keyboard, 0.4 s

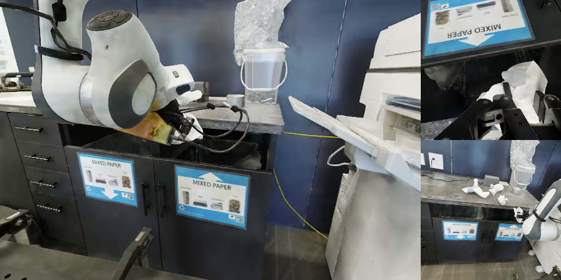R -89 172 581, 18 72 67, -92 -13 38, 28. Camera 150, 0 31 95, 100 -1 0

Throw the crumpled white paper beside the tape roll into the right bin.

> d21 f56 w47 i3 q3 l5 x28
